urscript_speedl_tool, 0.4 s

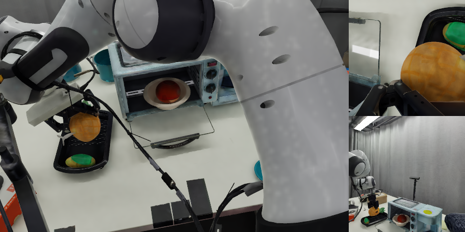R -267 624 617, 34 94 4, -89 34 -32, 71. Camera 722, -3 69 72, 100 4 0

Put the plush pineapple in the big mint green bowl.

speedl(in_tool([0.125, -0.072, -0.022, -0.40, 0.13, -0.09]), a=5)
rq_move(164)
